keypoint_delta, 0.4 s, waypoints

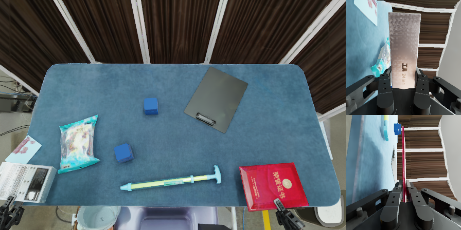R 392 751 -43, -43 2 90, -1 -100 2, 6. L -535 713 -25, 32 2 95, 0 -100 2, 39. Camera 831, 1 92 38, 100 -1 0

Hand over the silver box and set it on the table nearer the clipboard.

R494480630456516470454528472 L516450600574534458575457461
